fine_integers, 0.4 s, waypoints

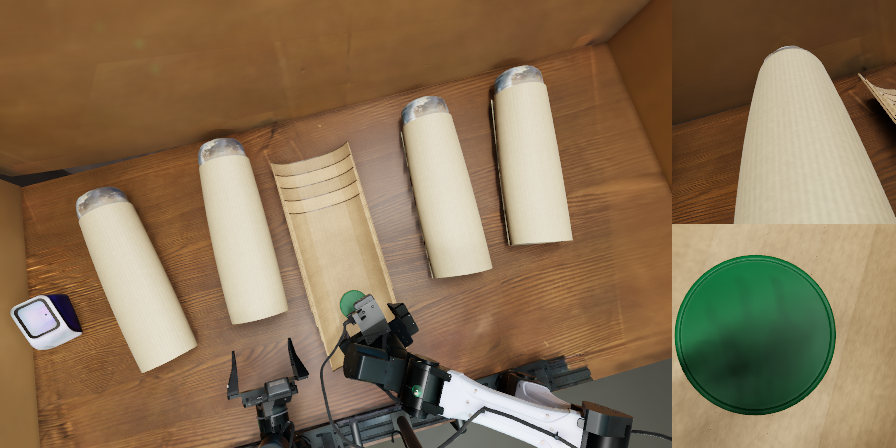R 233 21 128, 47 10 -88, 27 -96 3, 102. L 241 242 186, 100 -6 -5, -7 -96 -27, 103. Camera 313 70 1034, 15 -4 -99, -28 -96 0
23330,2102,12759,-29775,-4156,-7602,10233,24122,24205,18639,-21489,3602,-20600,10280

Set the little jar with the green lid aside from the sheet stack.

23586,2923,13337,-29522,-3959,-7878,10233,24122,24205,18642,-21488,3603,-20601,10280
